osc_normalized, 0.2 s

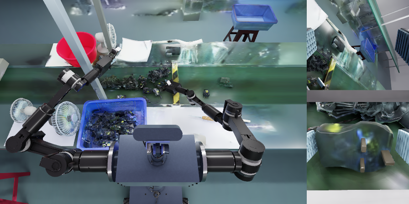R 737 -54 26, 64 56 -53, 67 -74 2, 81. L 623 234 496, 88 -35 -30, 11 -47 87, 82. Camera -140 7 1266, 49 1 -87, 0 -100 -1

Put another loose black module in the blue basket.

[-0.005, 0.000, -0.006, 0.002, 0.018, -0.004, -0.65, 0.000, 0.000, 0.000, 0.000, 0.000, 0.000, -1.00]
